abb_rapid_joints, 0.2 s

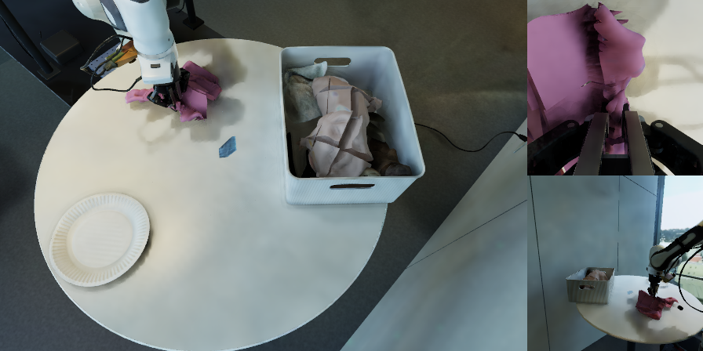R joints -5 -32 -15 -162 -12 132 -14, 322 -112 31, 0 -1 -100, 7 -100 1, 14. Camera 904 -405 778, -30 35 -89, 75 67 1
MoveAbsJ [-5.3,-32.4,-14.9,-162.5,-11.9,131.9,-14.0], vmax, fine, tool0;
g_MoveTo 14.4;

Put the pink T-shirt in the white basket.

MoveAbsJ [-3.9,-37.1,-12.8,-160.7,-10.1,124.4,-12.4], vmax, fine, tool0;
g_MoveTo 0.3;
